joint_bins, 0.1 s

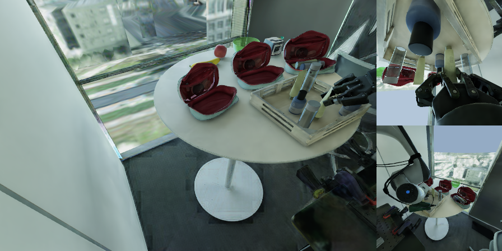R joints -34 3 7 -157 89 133 -153, 408 -52 100, 53 55 -65, -72 69 0, 38. Camera 146 562 500, 67 -26 -70, -43 -90 -8

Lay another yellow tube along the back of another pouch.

131 119 134 131 118 137 145 0
